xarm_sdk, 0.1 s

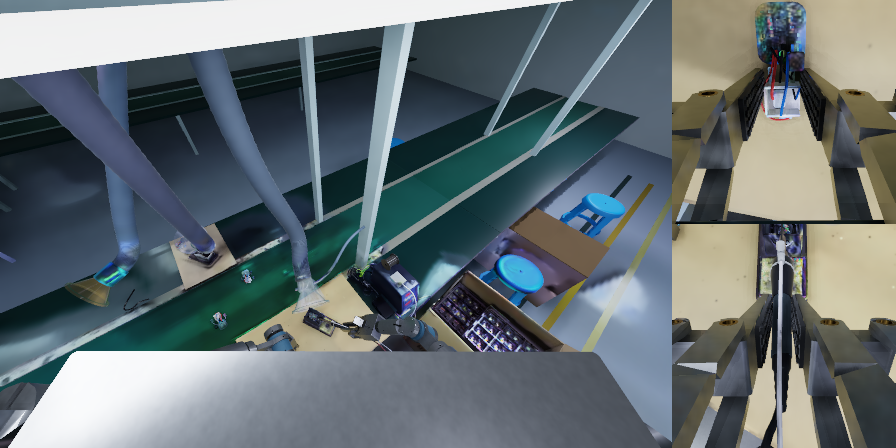R 363 -42 110, 25 52 -82, 90 -43 0, 14. L 268 186 24, 1 -1 -100, 81 -59 1, 29. Base. Camera 52 0 1129, 66 0 -75, 0 -100 0
right.set_servo_cartesian([363.4, -42.2, 109.5, -179.9, -35.2, 64.6])
right.set_gripper_position(130)
left.set_servo_cartesian([267.6, 185.6, 23.7, 179.4, 0.3, 53.9])
left.set_gripper_position(263)
base.move(0.0, 0.0, 0.0)

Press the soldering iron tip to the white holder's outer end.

right.set_servo_cartesian([363.9, -39.7, 108.6, -179.9, -35.2, 64.6])
right.set_gripper_position(79)
left.set_servo_cartesian([270.8, 186.4, 23.6, 179.8, 0.3, 53.9])
left.set_gripper_position(235)
